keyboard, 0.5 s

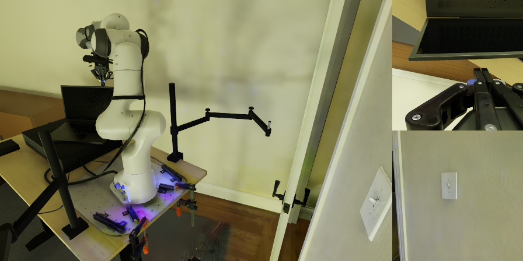R -567 406 1385, -10 99 -2, -99 -10 8, 0. Camera 734, 0 46 89, 100 0 0

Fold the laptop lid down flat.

> a4 f9 s61 x1
